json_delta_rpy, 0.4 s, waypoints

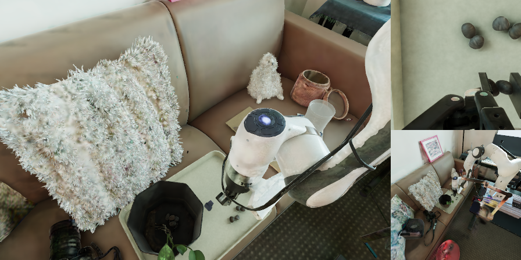R 507 93 58, 0 4 -100, -6 100 4, 23. Camera 381 338 697, 49 -39 -78, -60 -80 2

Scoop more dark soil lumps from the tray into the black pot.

{"arm": {"position": {"x": 22.0, "y": 70.1, "z": 143.8}, "rotation": {"roll": -2.4, "pitch": 0.4, "yaw": -10.6}, "grip": 0.00}}
